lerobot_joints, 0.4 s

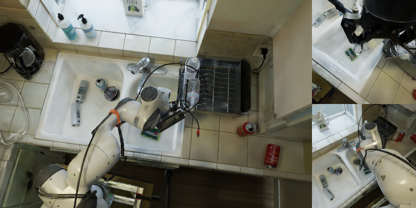R joints -22 -5 -7 -126 -17 130 -59, 470 -305 126, 3 -25 -97, 63 -74 22, 80. Camera 175 -305 1289, 29 6 -96, 21 -98 0
{"j1.pos": -22.0, "j2.pos": -5.3, "j3.pos": -6.7, "j4.pos": -126.0, "j5.pos": -17.1, "j6.pos": 130.3, "j7.pos": -58.6, "grip.pos": 92}

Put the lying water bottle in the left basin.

{"j1.pos": -23.5, "j2.pos": 8.6, "j3.pos": -8.5, "j4.pos": -102.6, "j5.pos": -8.2, "j6.pos": 118.3, "j7.pos": -51.9, "grip.pos": 92}
